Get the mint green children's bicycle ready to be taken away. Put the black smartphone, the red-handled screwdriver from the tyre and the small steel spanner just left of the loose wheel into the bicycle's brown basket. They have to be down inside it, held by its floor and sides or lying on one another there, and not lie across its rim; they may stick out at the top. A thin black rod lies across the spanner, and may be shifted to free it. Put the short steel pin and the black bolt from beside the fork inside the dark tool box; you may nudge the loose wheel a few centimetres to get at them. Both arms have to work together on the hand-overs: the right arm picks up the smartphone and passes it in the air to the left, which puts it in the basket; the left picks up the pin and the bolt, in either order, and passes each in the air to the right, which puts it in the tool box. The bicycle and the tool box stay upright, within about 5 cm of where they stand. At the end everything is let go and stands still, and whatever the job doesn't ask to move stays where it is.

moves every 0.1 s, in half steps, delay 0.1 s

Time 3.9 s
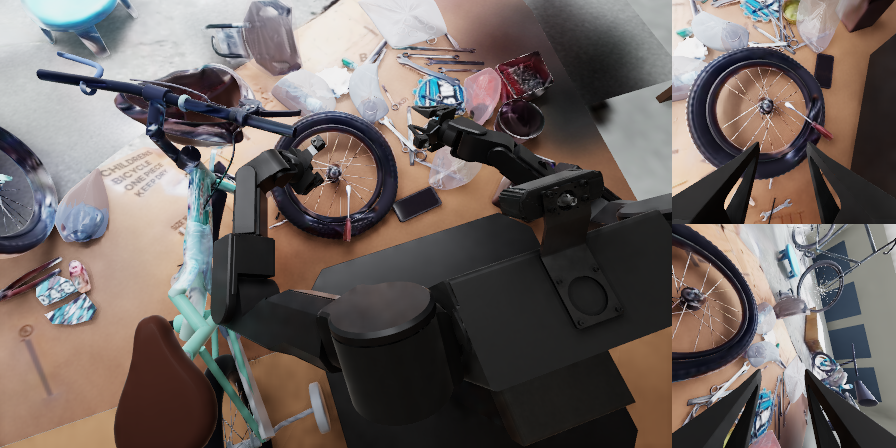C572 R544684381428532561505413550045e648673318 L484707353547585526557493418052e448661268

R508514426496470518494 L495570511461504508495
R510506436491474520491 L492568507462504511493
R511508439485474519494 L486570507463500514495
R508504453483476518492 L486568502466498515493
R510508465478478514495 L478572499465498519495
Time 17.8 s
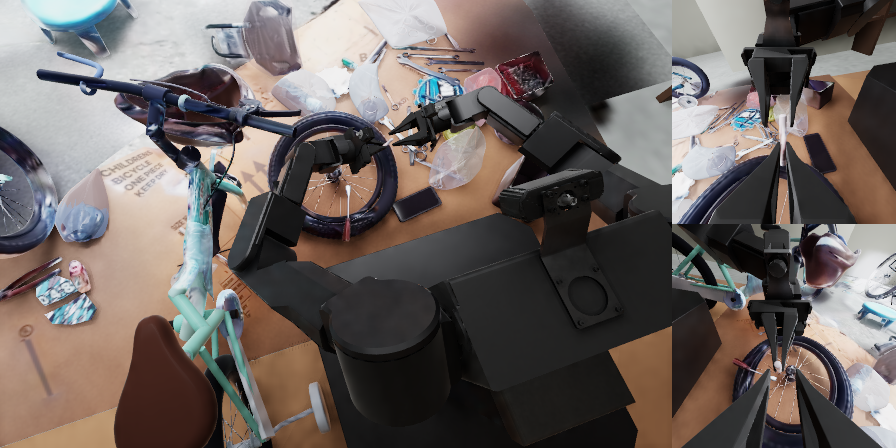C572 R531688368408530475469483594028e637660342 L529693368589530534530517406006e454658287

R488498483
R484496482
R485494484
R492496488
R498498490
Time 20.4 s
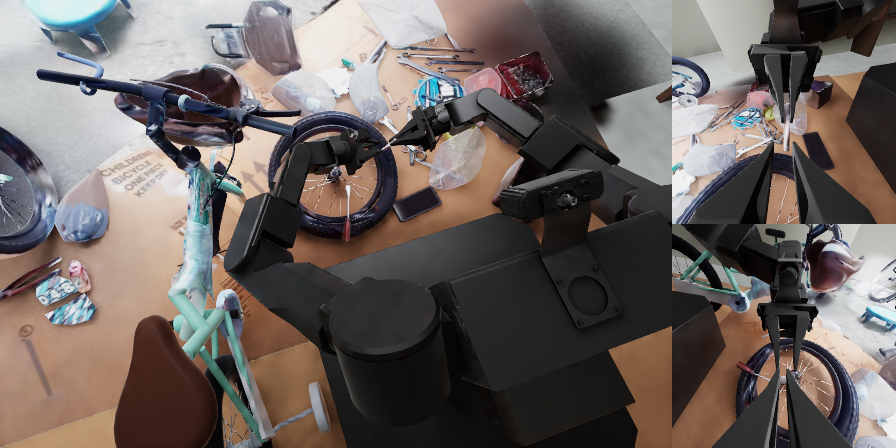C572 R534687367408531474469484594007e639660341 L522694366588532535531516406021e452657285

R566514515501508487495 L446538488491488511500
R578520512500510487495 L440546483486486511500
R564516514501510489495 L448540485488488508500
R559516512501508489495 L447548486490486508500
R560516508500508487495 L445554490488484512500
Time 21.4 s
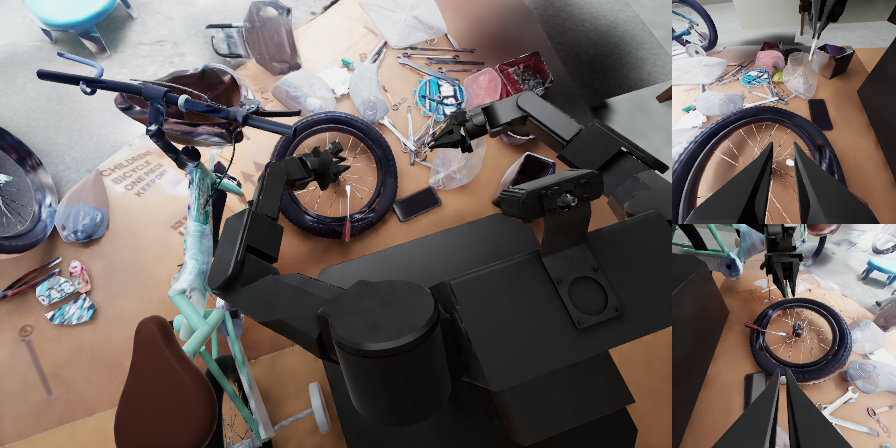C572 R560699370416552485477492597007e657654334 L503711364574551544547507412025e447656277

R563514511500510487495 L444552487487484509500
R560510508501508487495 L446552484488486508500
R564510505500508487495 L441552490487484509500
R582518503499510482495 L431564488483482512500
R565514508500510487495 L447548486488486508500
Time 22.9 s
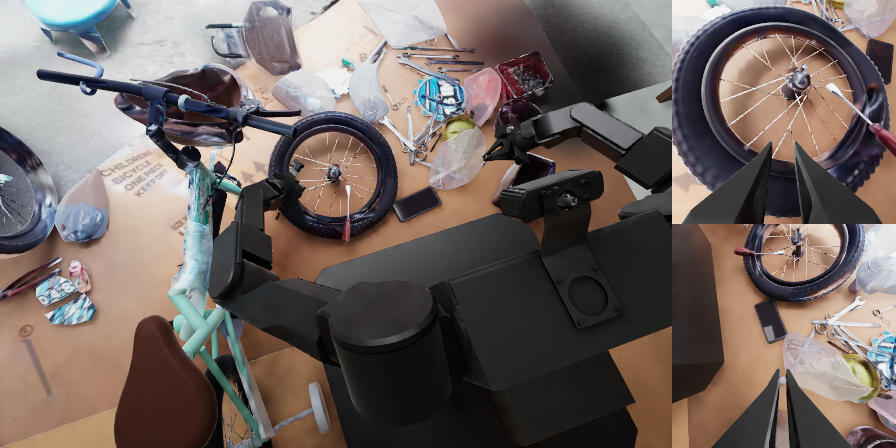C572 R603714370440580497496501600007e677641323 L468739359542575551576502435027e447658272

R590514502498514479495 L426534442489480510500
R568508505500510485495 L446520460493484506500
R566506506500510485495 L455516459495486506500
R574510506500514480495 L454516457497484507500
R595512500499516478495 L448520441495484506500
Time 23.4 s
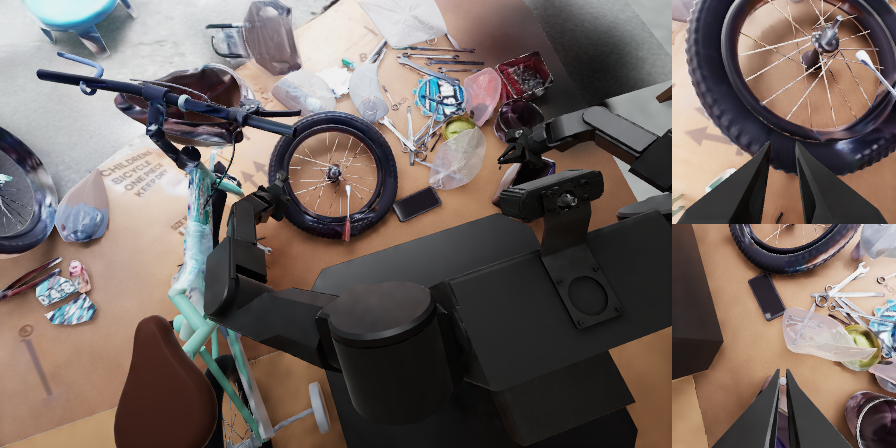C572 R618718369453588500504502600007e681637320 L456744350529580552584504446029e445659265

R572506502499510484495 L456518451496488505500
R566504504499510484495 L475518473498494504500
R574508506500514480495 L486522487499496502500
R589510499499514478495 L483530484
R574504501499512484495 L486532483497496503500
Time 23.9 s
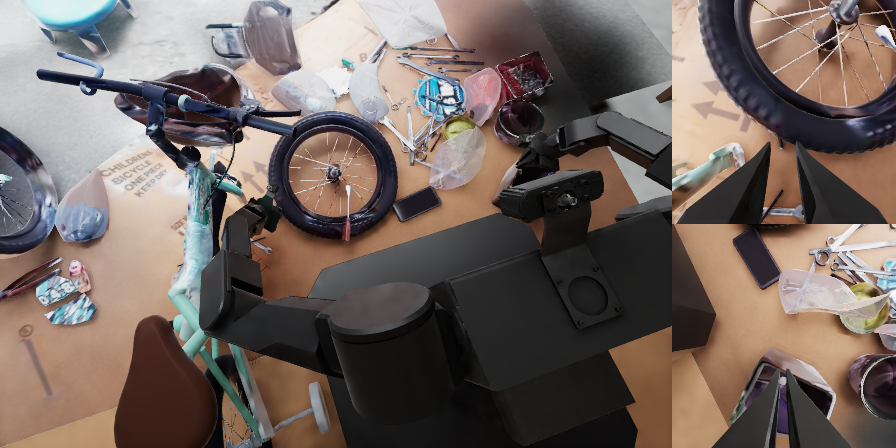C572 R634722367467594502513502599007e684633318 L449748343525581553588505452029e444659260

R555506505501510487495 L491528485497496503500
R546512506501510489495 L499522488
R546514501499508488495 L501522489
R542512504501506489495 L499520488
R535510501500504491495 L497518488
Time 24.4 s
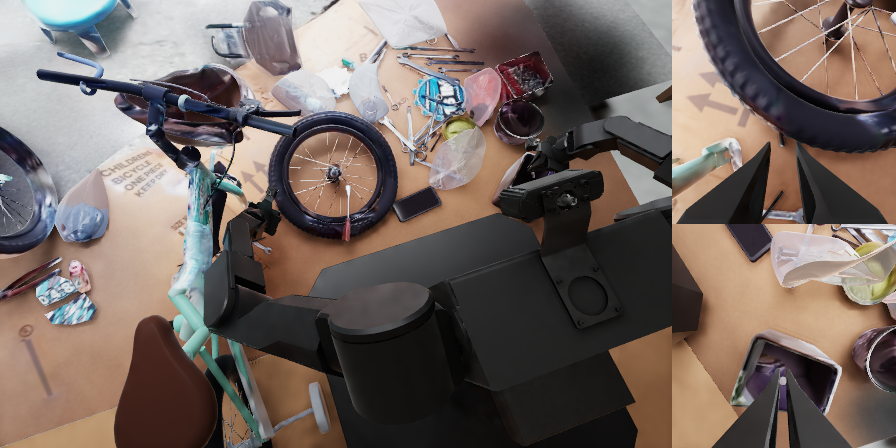C572 R641725367474597504518501598007e685631316 L449752342524581553589504454029e445661261

R533510500499506493495 L497516488
R530508501501506494495 L498516490
R530508501501504494495 L500514491
R529508500499502493495 L499514493
R530508503499504493495 L498510495
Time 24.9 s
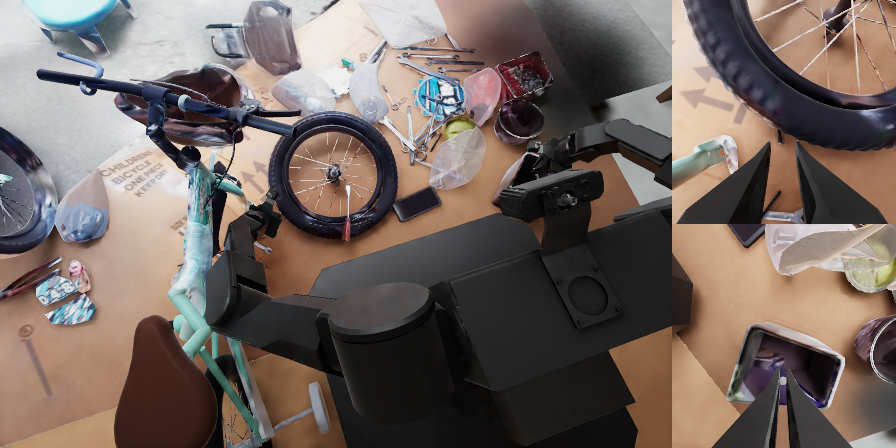C572 R645727367477597504521501598007e686631316 L449754342524581553589504454029e446661262

R523502506501504494495 L496510494
R518500504 L495506496
R514498504 L495506496
R512498503 L496504498
R512498503 L496504498
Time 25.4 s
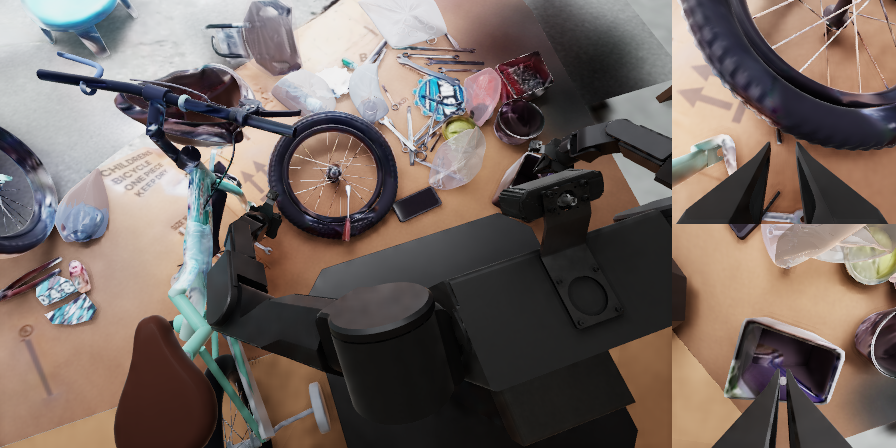C572 R646728367479598504522501598007e686631316 L449755341524582552589504454029e446661262

R512498503
R510498502
R508500502
R506500501
R506500501
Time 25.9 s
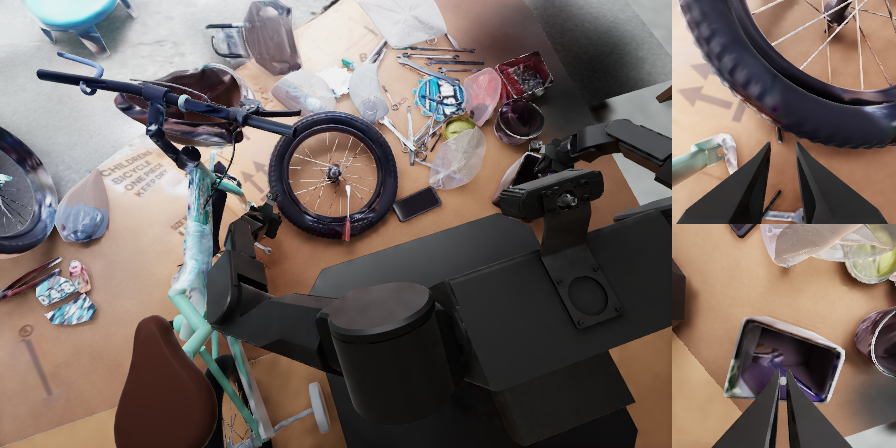C572 R647728367479598504522501598007e686631316 L448755341523582552588504454029e446661263

R504500500
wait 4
R504512500 L497514501497502503500
R504526500 L494530504493502506500
R498542499 L496536509492500503500
R488556497 L497538507494498504500
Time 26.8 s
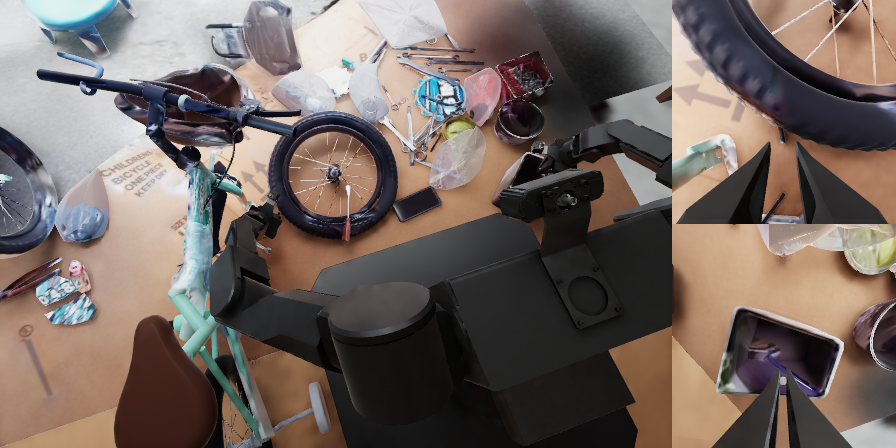C572 R652731368482598505522499597007e685633316 L448759343522584550588506452029e448662268

R480562495 L494532499494498504500
R482558501500502504495 L496528494
R486550511 L494518495
R484544510 L495512497
R481530509 L496506498
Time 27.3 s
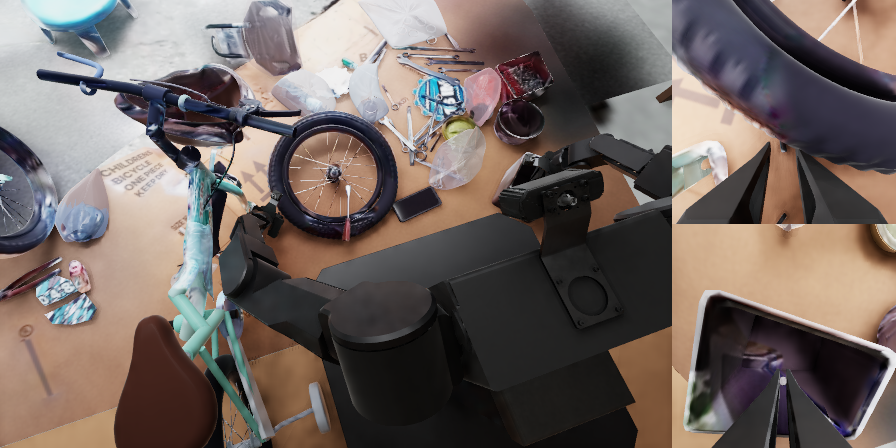C572 R652745366482598504523500597007e681641317 L448765343520586548588506452029e452663276

R481524507 L498506499
R484522510 L498506499
R480520510 L500504500
R478518510 L501504498
R478516510 L500504500
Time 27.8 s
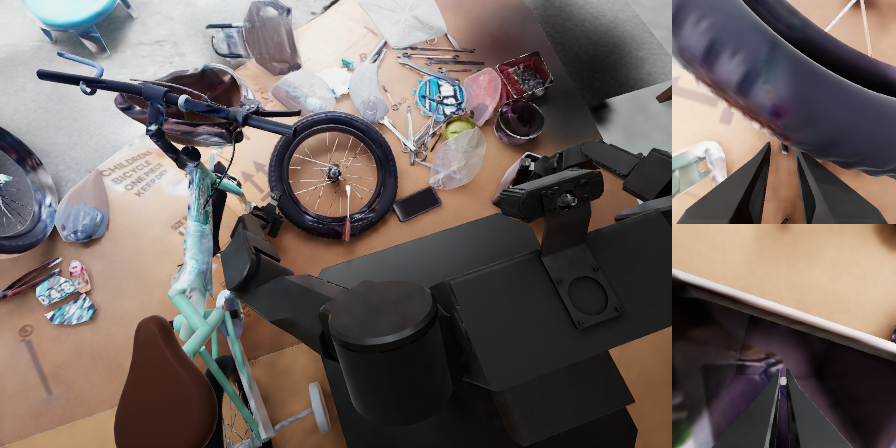C572 R652750365482598504523500597007e678645318 L447766343520586548588506453029e453663278

R480514510 L500506500
R478514510 L502506501
R477516511 L500506500
R475514511 L499506497
R476508509 L499504497
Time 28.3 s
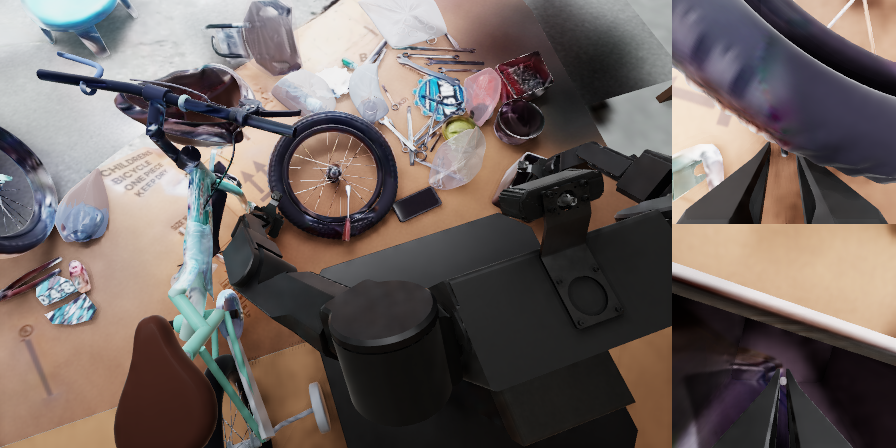C572 R652754365482598504523500597007e676647319 L447767344520586548588506452029e455663280

R478504510 L502504496
R480502510 L502504496
R478500510 L502504496
R475500511 L502504496
R474500512 L502504496
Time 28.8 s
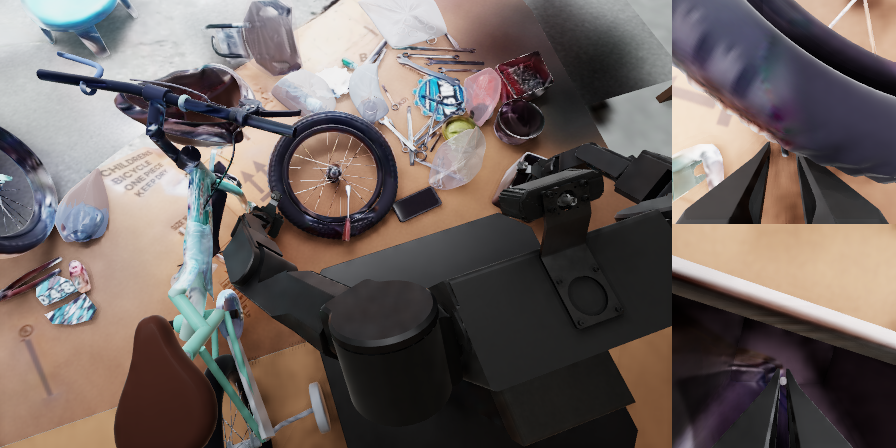C572 R652754366482598504523500597007e675647319 L447767344520585548588506452029e455663281

R479500508 L502502496
R490500502 L503502497
hold
hold
hold
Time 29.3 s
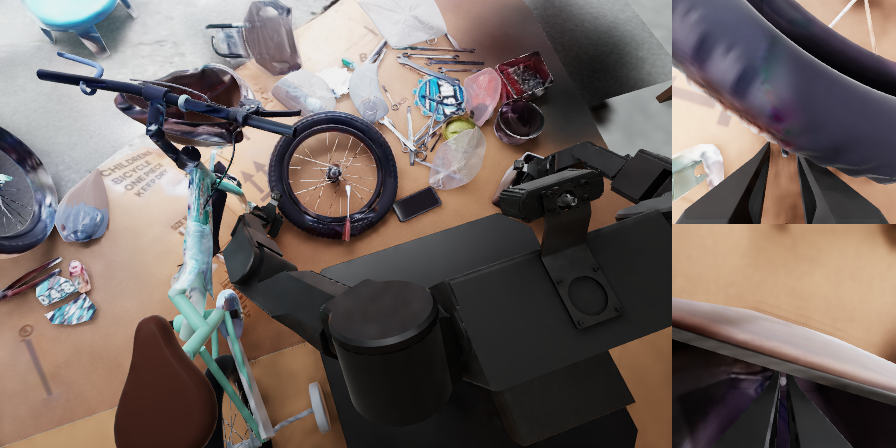C572 R649754367480598505523500597007e675648320 L447767344520586548588506452029e455663281

R498500499500502500515 L499498502500500500470
R500500500500502500515 L499498502500500500470
R498500499499500502512 L497500501502500501485
L501500498500500500494
L501500498498500499494
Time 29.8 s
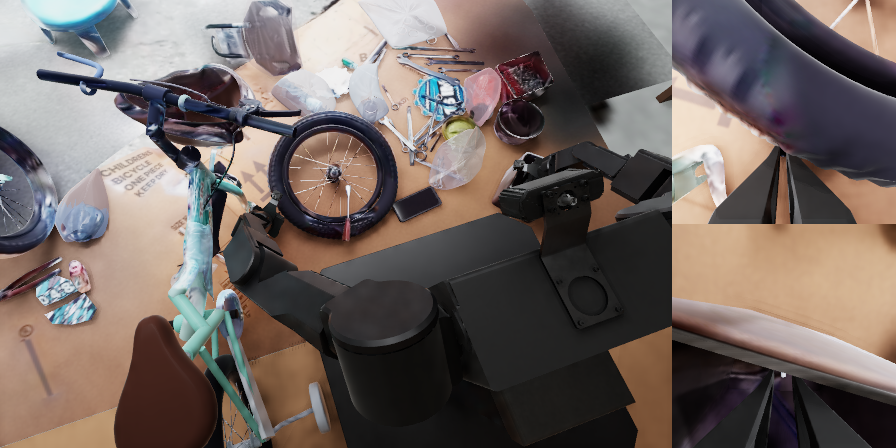C572 R650754367480598505523500597020e675648320 L447767344520586547588506452007e454663280

L499496502501500498494
hold
R500470500 L498488490
R499440502 L495474482
R500444504 L498474486
R506424505 L496460476502504501494
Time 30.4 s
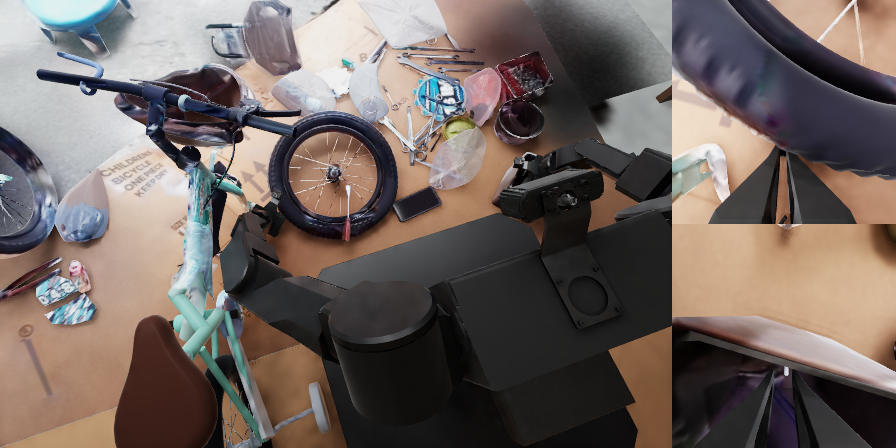C572 R649747368480598505523500597020e678644318 L447764341520587546587506451007e451662273

R493400497501498503500 L500434476501508503494
R460392506504486515500 L513416486503524503494
R437402517506482525500 L518420495499534506494
R419438518505484527500 L535432514504534502494
R417456521506484525500 L543442522505532498494
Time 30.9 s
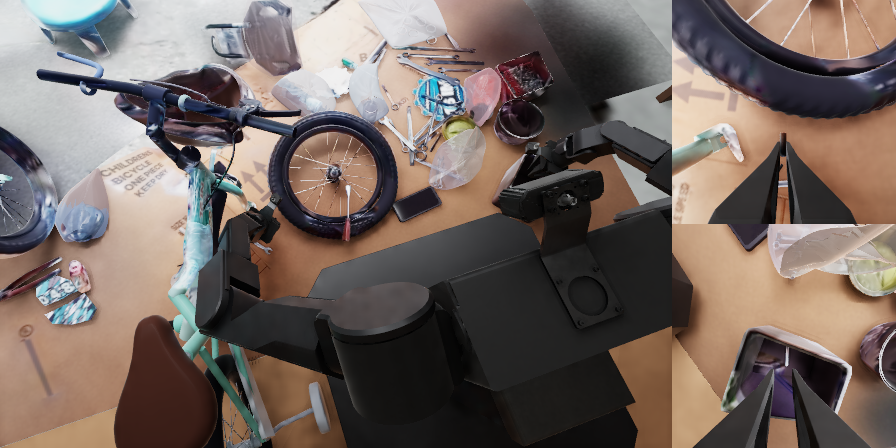C572 R639728367468595502516503599020e683636317 L449751335524589538577507437007e442657261

R419466522506486525500 L536448521503530499494
R417470517504486524500 L537446526505526498494
R420472516505484522500 L537446530509520495494
R421470519505486522500 L547448528509522491494
R445476514504492515500 L533464520505516494494
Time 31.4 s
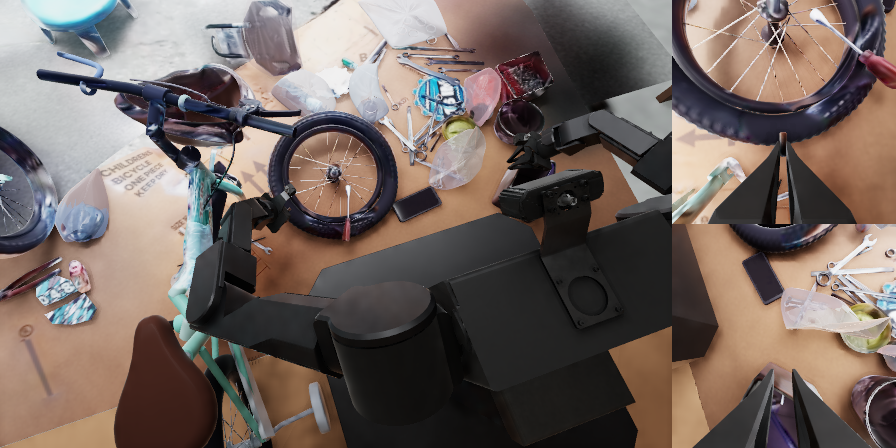C572 R621722370449586498503504600020e680639320 L462740340537586535562505422007e440654263

R446476512504492515505 L532464526508510493494
R438470511505488518505 L548460529510512487494
R422466517508488521500 L559452534514514484494
R442474511506492516500 L545460532511510490494
R446474508505490513500 L549462532510508487494
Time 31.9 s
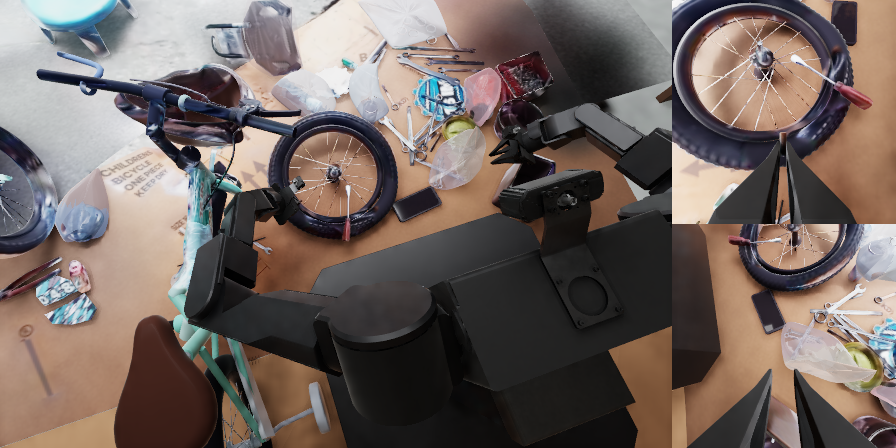C572 R606717371437578496496502600024e675644323 L470733345546581537555506417007e440653265

R440468510504488515500 L559458534513508482494
R423460515506488520500 L567450540515510481494
R445474510505492513500 L551458532511508485494
R449476505503492512500 L547456533511508485494
R440470505504490515500 L550454534512508484494
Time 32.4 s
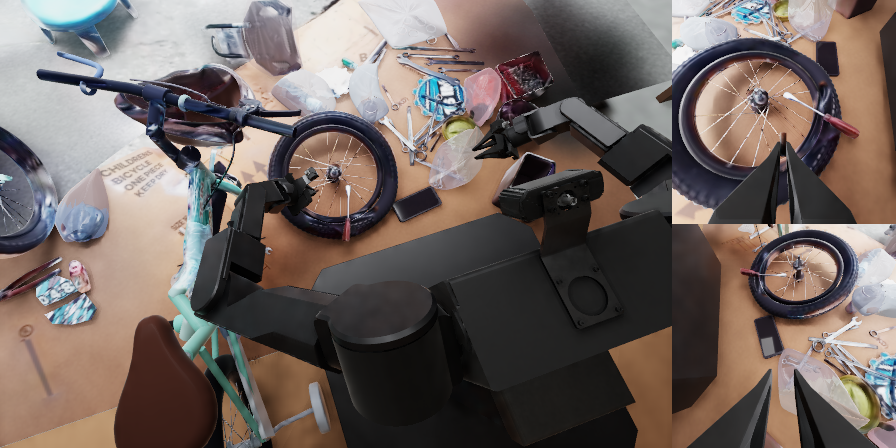C572 R594711372429570491488500599024e670648326 L482726350558572539550505414007e442654268

R423466509507490519500 L563448540515508481494e517516516
R446474504504492515500 L551456532513506486494e515516511
R448474503503492512500 L548458529513506486494
R442470506505492513500 L548456524512508484494
R424464507504490520500 L557454529512508484494
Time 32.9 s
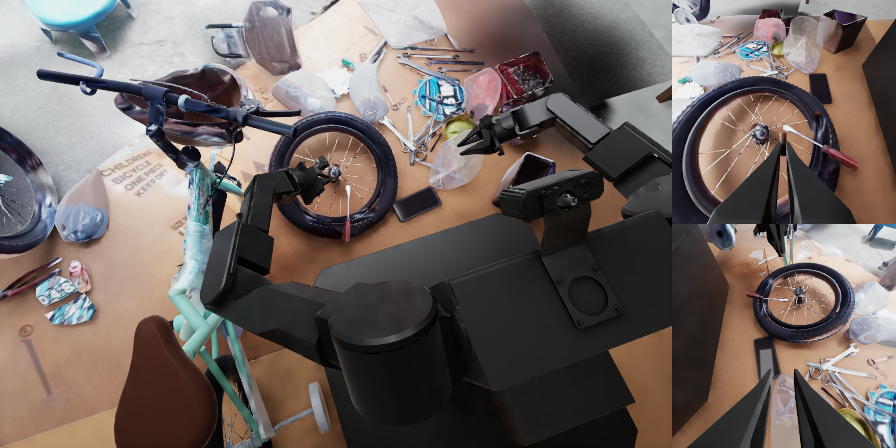C572 R579705373421560488482496598024e664651330 L494718356570559541546506412007e445657271

R446476502503492512500 L547458528512506488494
R452478504504494511500 L544450529514508489494
R444474503504494515500 L547444528513510486494
R427468501504492520500 L558438531516512483494
R446478502503494512500 L546450525513508486494
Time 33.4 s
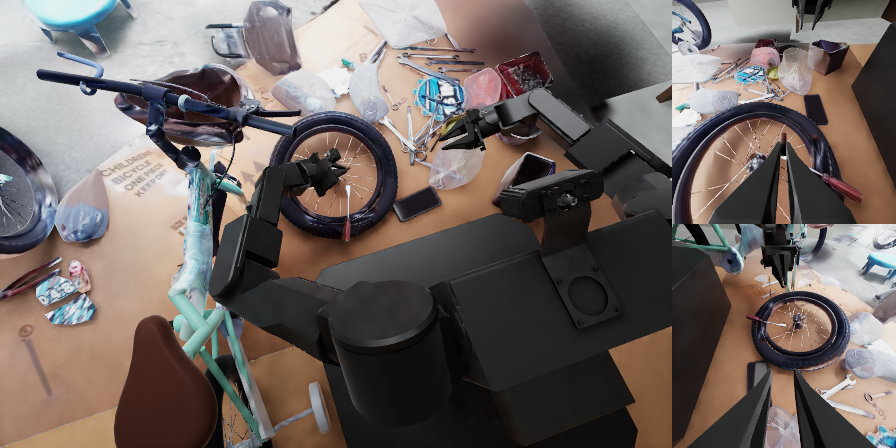C572 R563698372414548483475491596024e657655333 L507708361579546540541509409007e448658275

R454480505502496510500 L542456519510508492494
R447478504500494513500 L544448518512510488494
R435474503501494516500 L555436523516514485494
R447482500501494512500 L545446521513510491494
R463490498501496507500 L536466517509506495494
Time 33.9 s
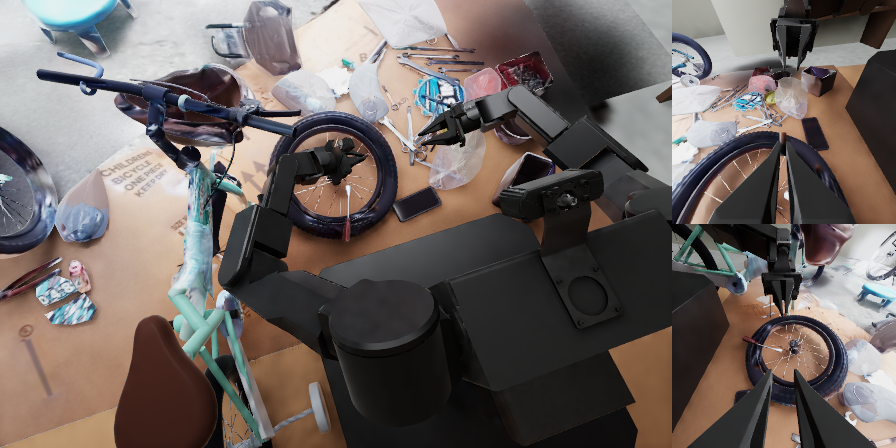C572 R549692371410537478471486595024e648659337 L518698364586535537534513407007e451659280

R470494504500498504500 L534478511507504494494
R464490501501496507500 L538478513506504496494
R467492500502496505500 L532480512505504498494
R478496501501498503500 L524478511506504496494
R486498502499500502500 L519480511505502498494
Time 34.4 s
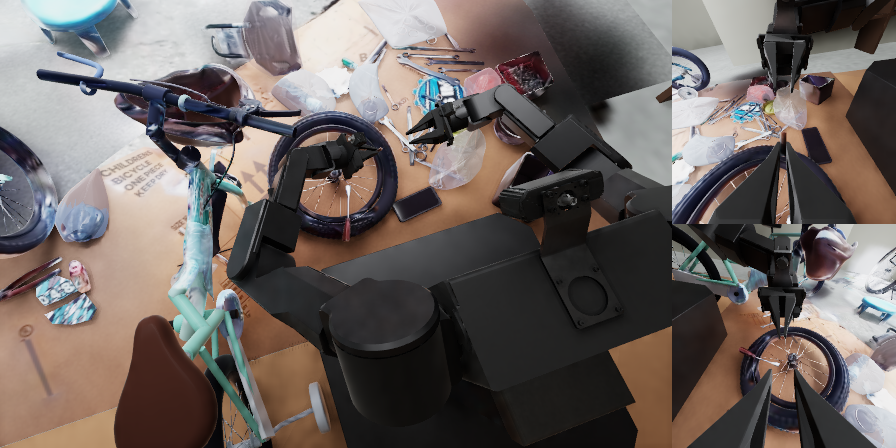C572 R542690371408532476470484594024e642661339 L525696366588532536533515407007e454660283

R486498502499500502500 L517484510
R483496503501498503500 L518482508503504497494
R483496503501498503500 L518482508504504495494
R485498504501498503500 L517482510
R490500502 L513490506
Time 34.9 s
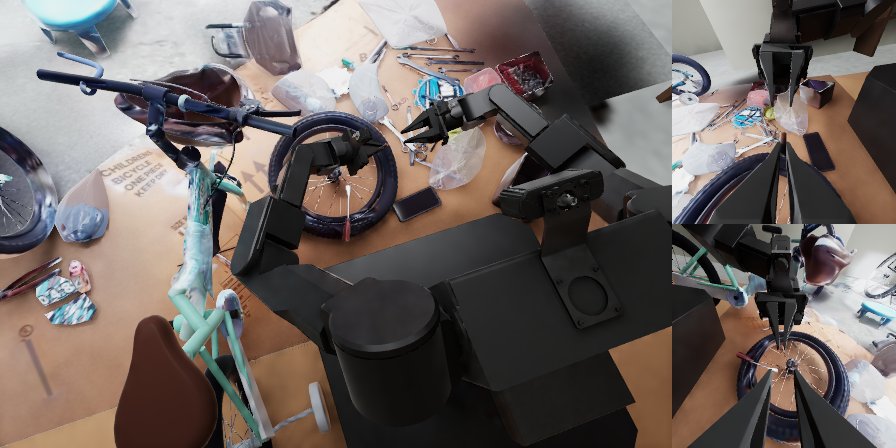C572 R539688371408528474469483594024e640661339 L528694367589530535532516406007e455661285

R495504502 L507492503
L503492503
L503492503
L503494503
L503496503
hold
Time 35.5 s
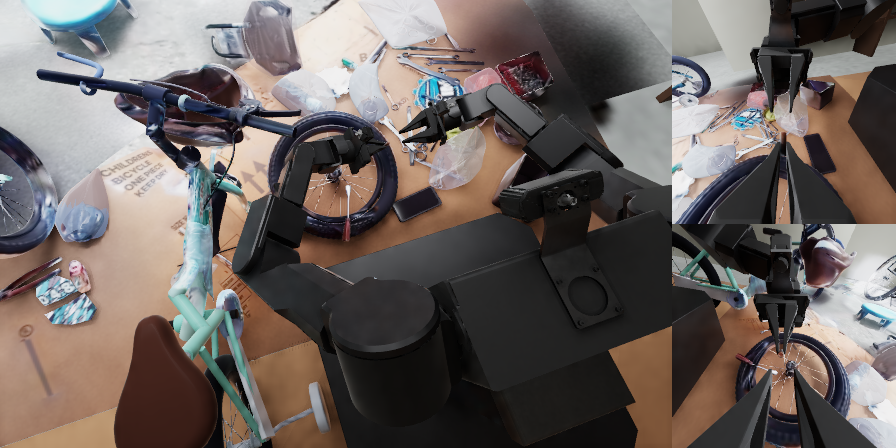C572 R538688371408528474469484594024e639661340 L529693368589530535531516406007e456661286

hold
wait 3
R487504494
R476510489
R472510485
R478510485
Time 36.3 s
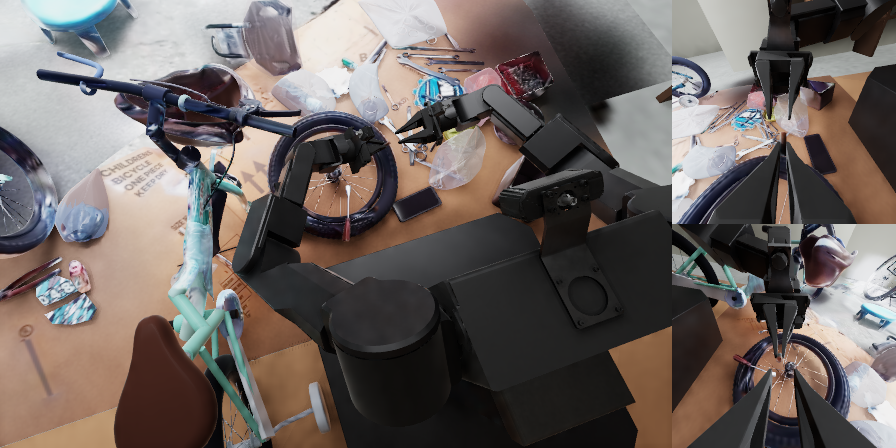C572 R534689370408529474469483593024e637662340 L529693368589530535531516406007e456661286

R487510490
R491510491
R493508490
R493508490
R491506491497498501500
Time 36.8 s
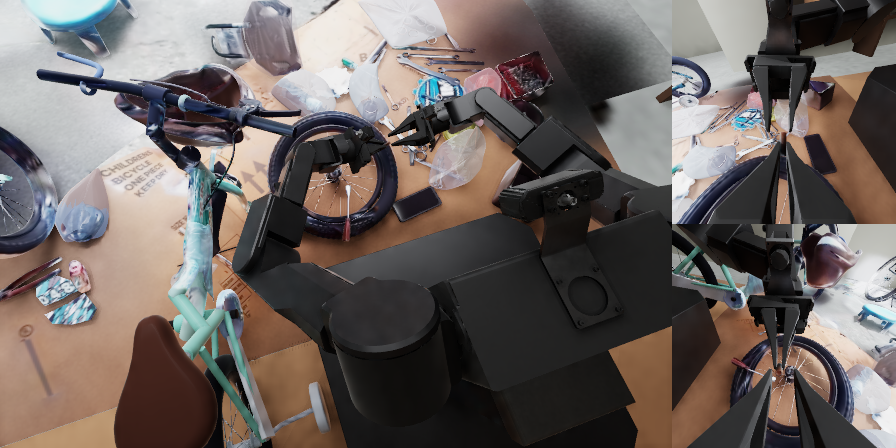C572 R531690369408529475469482593024e634663340 L529693368589530535531516406007e456661286

R487506490
R491508491
R496502494
R503504497
R502502496
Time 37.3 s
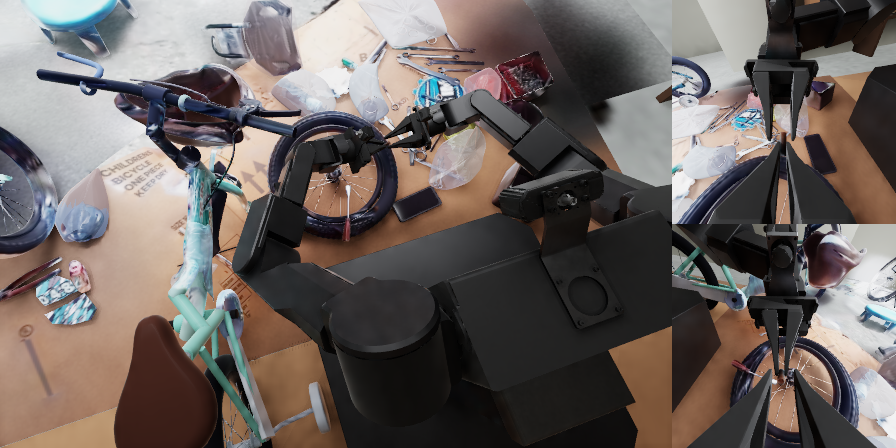C572 R529690368408529474468483593024e633664340 L529693368589530535531516406007e456661286

R503502497
R502502496
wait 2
R503500499498500499477
R503500499498500499477
R499498502499502502491
R502498501499502502495
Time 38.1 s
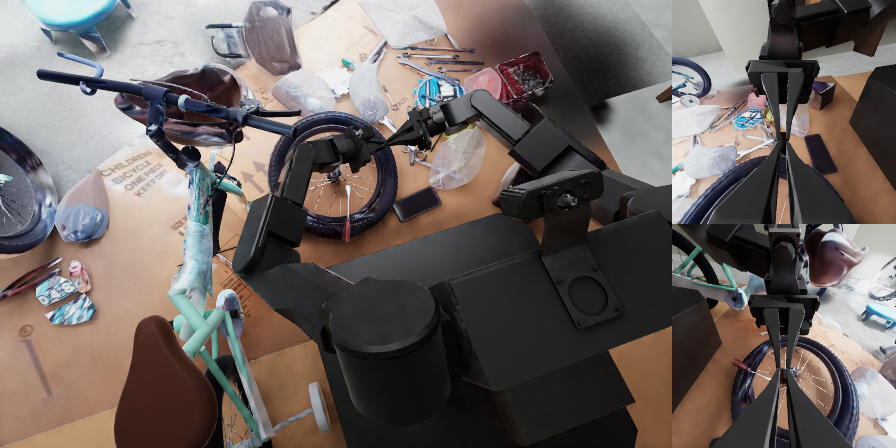C572 R529691368408529473468483593007e633664340 L529693368589530535532517407007e456661286

R503500499500500500495
R501502498500500500495
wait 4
L501500498500500500516
L501500498500500500516
L501500498500500500513
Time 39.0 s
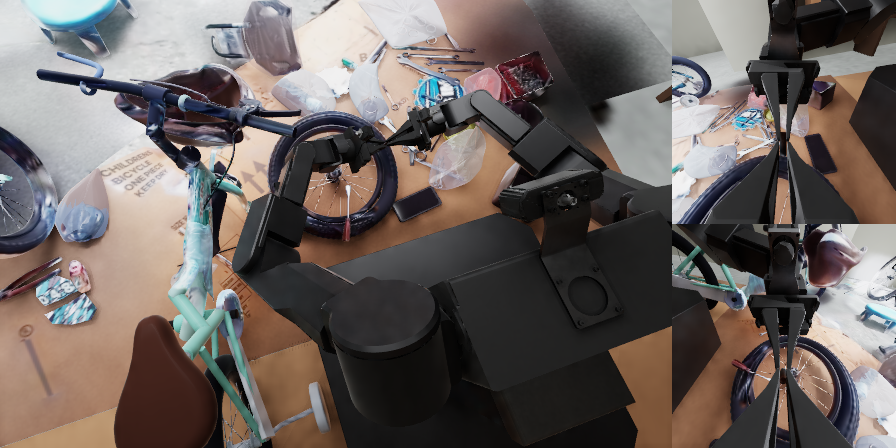C572 R529691368408529474468484593007e633664340 L528693368589530535531517407020e456660286

hold
hold
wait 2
R517494506 L474498490498502504500
R533490511 L448498478495502506500
R555494519500504496495 L437510473485502517500
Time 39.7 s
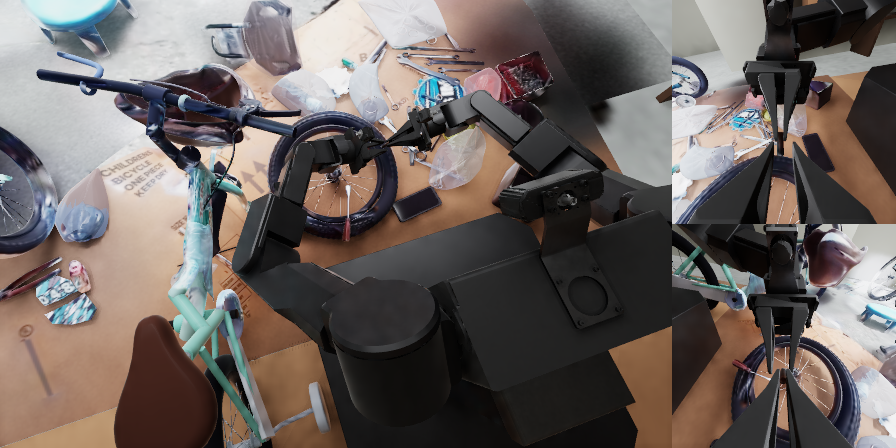C572 R531691368408529473468484593007e635664339 L527693366589531532529515405021e455659286

R569498523502506492495 L439520474477502527500
R571508517502508490495 L463518481478506525505
R566516509501510489495 L469524481477506527505
R565518503499510488495 L467532485478504529500
R565518503500508487495 L461538484479506532500
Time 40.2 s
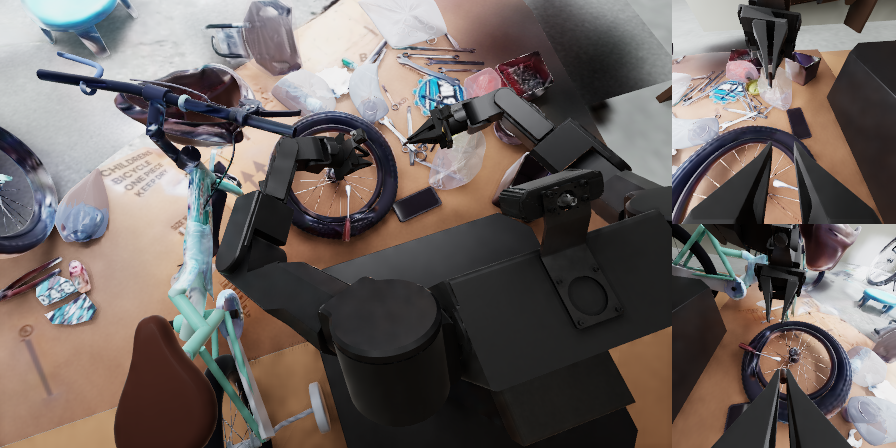C572 R547695371410538479473488595007e645661336 L518700359579558518522501402025e450654286

R565516508501510487495 L456536486479504530500
R566516506499510488495 L456536491482504534500
R565518502500510487495 L456538491484506535505
R565518503500510487495 L457540493489508534505
R565514502500508487495 L459538499490508535504
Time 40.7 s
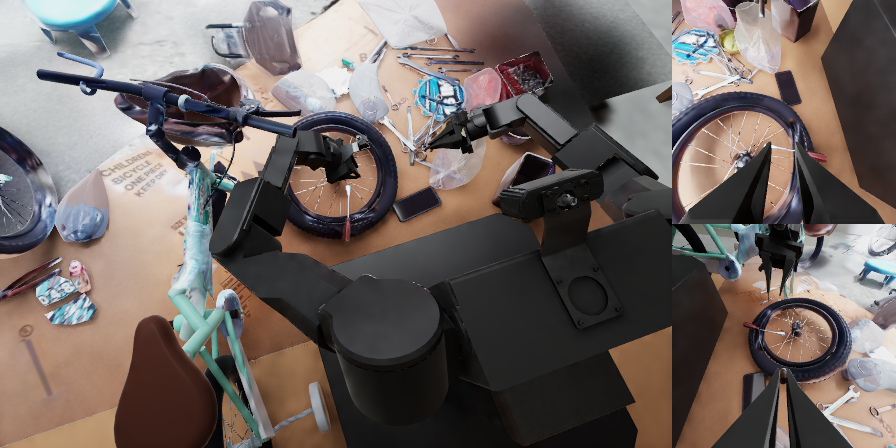C572 R563702371414549486479493598007e656658331 L509709355559581503516492402029e450648293

R565514503500510487495 L462538500490510535500
R565512503500510487495 L467538505493512534500
R565514502500510487495 L462540507497512536500
R565514502500510487495 L458540505496514533500
R568512501498510486495 L456540504496514533500
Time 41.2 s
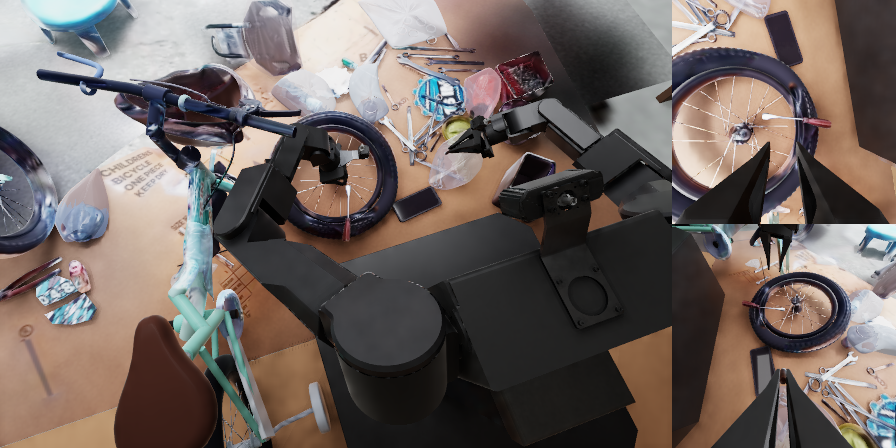C572 R579707372421561492487497599007e665654326 L500720354530595493506490401030e453645300

R565512502500510487495 L455540508497514534506
R567512502500510487495 L454538505497516534506
R566512500498510486495 L451538502497516531505
R566510500500510487495 L446540502498518532500
R566510500500510487495 L443540496497518531500
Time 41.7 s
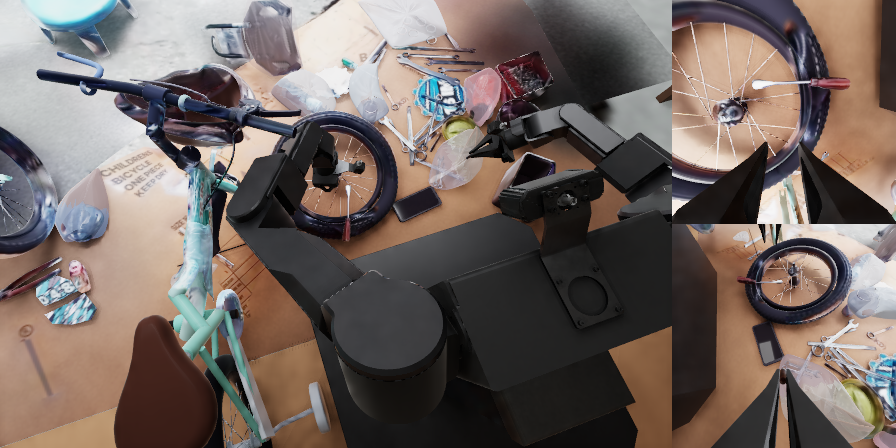C572 R595712372429570497496500600007e672650322 L488730354499599489493489401036e458643306

R567512498499510484495 L439540489497520531500e520484529
R539502501500506491495 L459522494498512519500e510482520
R532500502501506494495 L450516490499514517500
R536500503501506494495 L440520486501516516500
R547504499500506491495 L437526473499516517500
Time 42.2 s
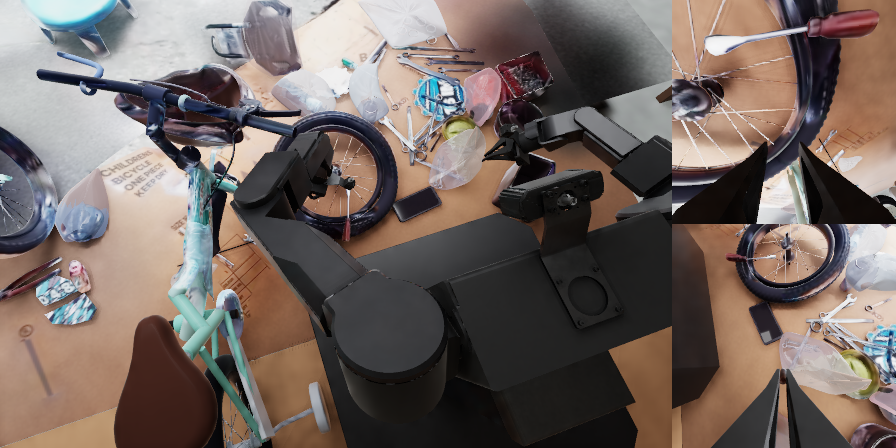C572 R606716371436577500502501600007e677646318 L478738351481598489479485403036e460641309

R549504503501508489495 L433522463499514513500
R547504502500508491495 L431520453501514507500
R547504499498508490495 L429520448502514505500
R534502503499506493495 L454512461498508504500
R531500503501506494495 L461508465500508500500
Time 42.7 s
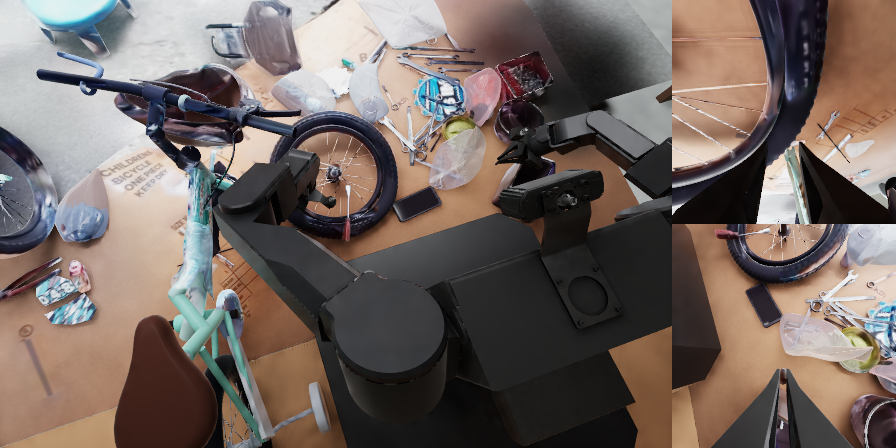C572 R616718370443582503507502600007e680642316 L462742343473596493470485406036e454639304

R540504503500508491495 L459510459504512495500
R551506499499510488495 L440512439502514496500
R538500504499508493495 L442508449499506502500
R535500501499506493495 L456508453500506500500
R542502504500508491495 L470512455504510491500
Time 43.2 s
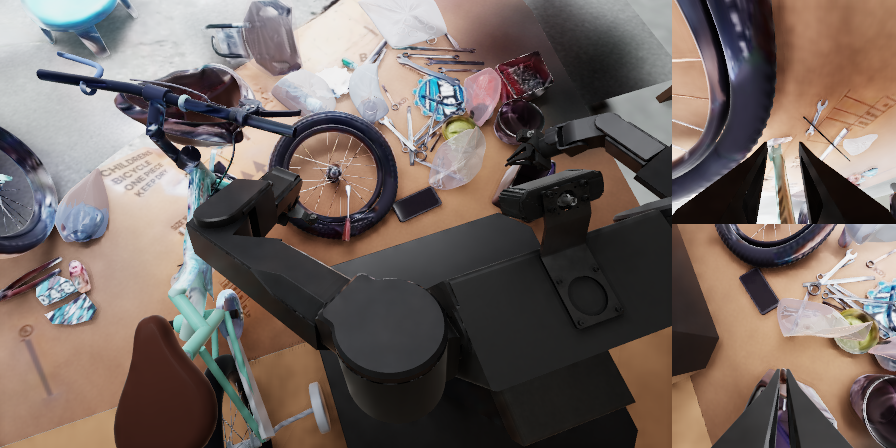C572 R624720369449586505513502599007e683639314 L453744335478598501460491409036e444636295

R553506500499510488495 L455514435502512490500
R540502503499508493495 L448510441
R539502502499508493495 L452514441499502497500
R547504502501512489495 L467520447504510491500
R555504499499510488495 L460522438502510492500
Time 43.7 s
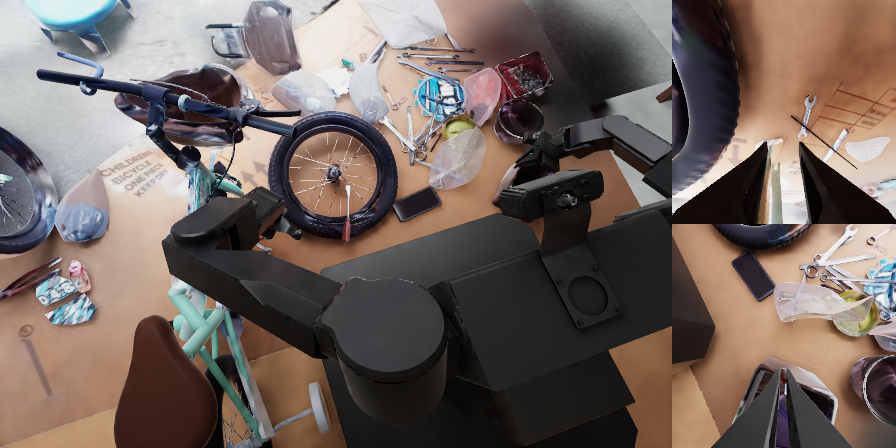C572 R632721369456589508520501598007e685637312 L446747327485599507452499412036e439634288

R556504497499510488495 L452528436
R551504504499512488495 L465530457497500501500
R550506497497510488495 L481528480501502498500
R535502501499506493495 L483520485
R525504503500506496495 L484518486
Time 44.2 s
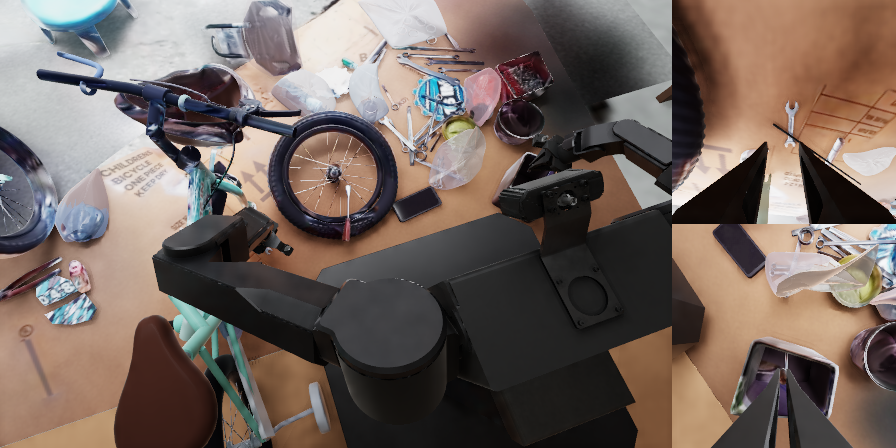C572 R641723367464593508525501597007e687634311 L440752319488599507451501413036e437635283

R524510505502506496495 L490516489
R523512502500504496495 L494516493
R522514501501504494495 L494516493
R518512504 L493514492
R518514499499502497495 L493514490
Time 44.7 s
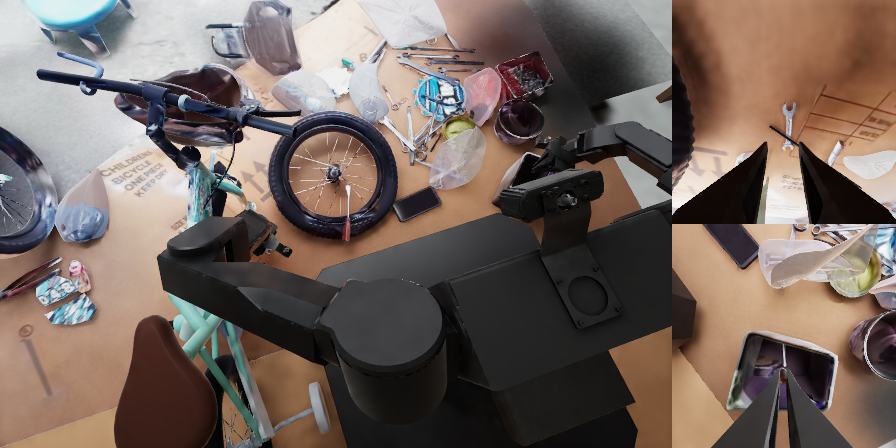C572 R645725368466594510528500596007e687634310 L439754318488599507451501413036e438637284

R518516499498504495495 L493514490
R511512501 L493512492
R500508500 L493510492
R500506500 L493506492
R499504502 L494506493
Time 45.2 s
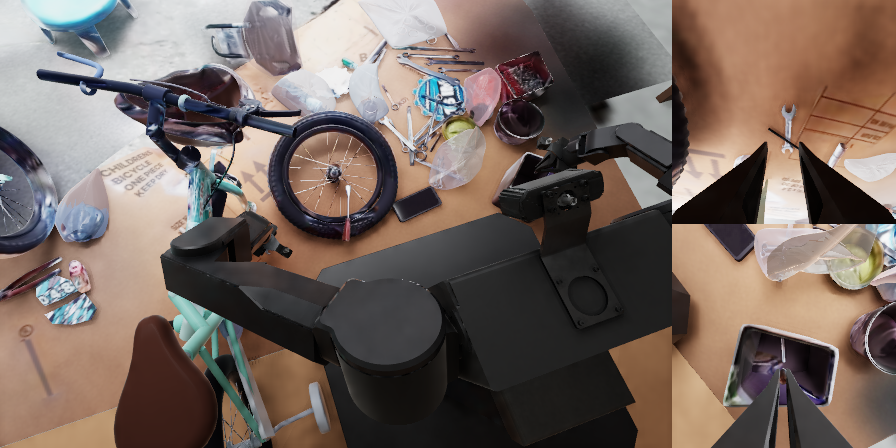C572 R647727368468594510529500596007e687634310 L439755318488599507451501413036e438638284

R499504502 L495506491
L495506491
L496504494
L497502497
hold
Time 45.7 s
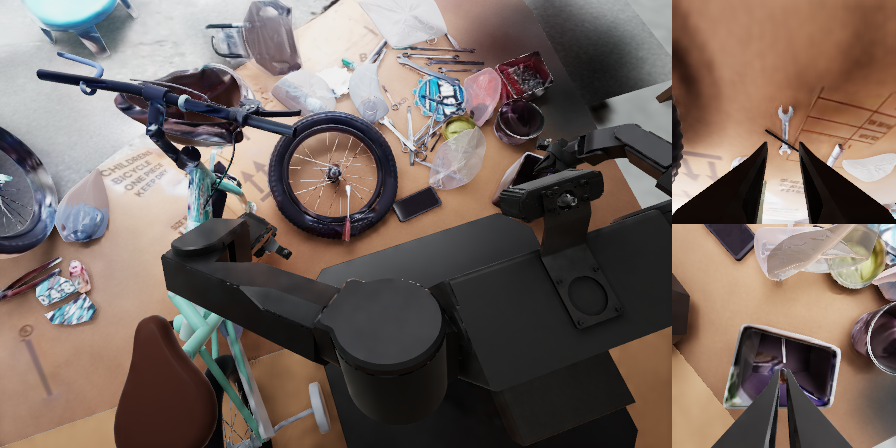C572 R647727368468594509529500596007e686636310 L438756317488599507451500413036e439639284

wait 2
R499514502 L500514500
R497528501 L497530501
R492544503 L497538497
R492552503 L496538494
R495554502 L491528496
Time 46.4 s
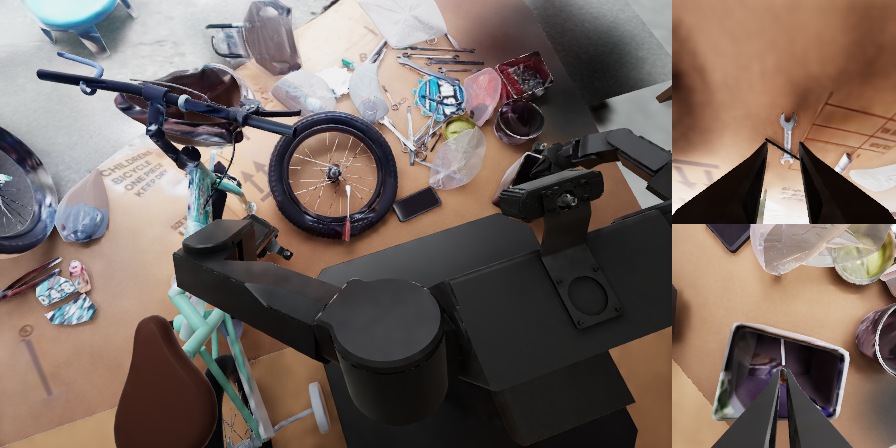C572 R647735368469594510529499596007e684640311 L439762318488599507450500413036e442643286

R497554503 L491520496
R498552504 L494512499
R498548504 L496508500
R501532503 L500506500
R503524503 L499506497
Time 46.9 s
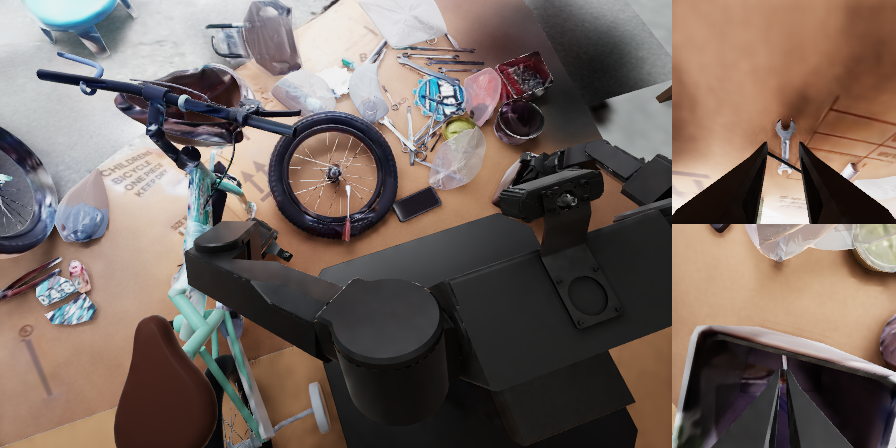C572 R646748367468594509529501596007e678648313 L438766318487599507451500413036e445646287

R502522505 L501506498
R497522505 L499504497
R495520502 L500504500
R498514504 L501506498
R500512504 L501506498
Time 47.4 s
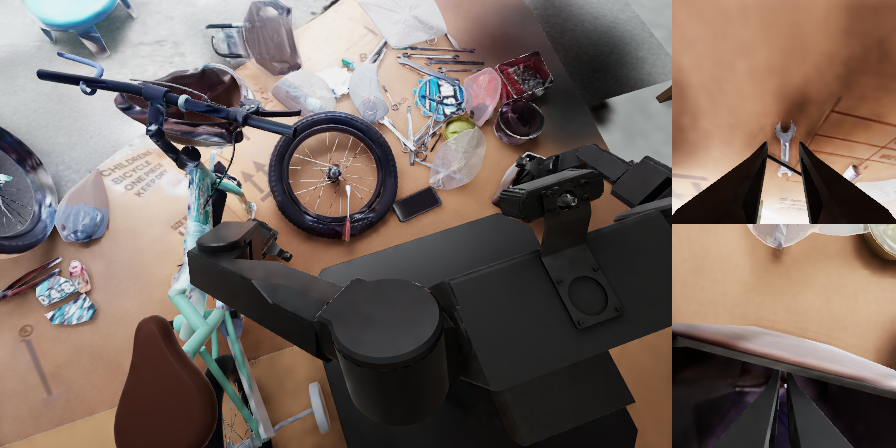C572 R646753367469594509530501596007e675651315 L438767318487599507451500413036e445647287

R499512506 L501506498
R497514505 L500506500
R497514505 L498506499
R498506504 L501504498
R500500504 L501504498
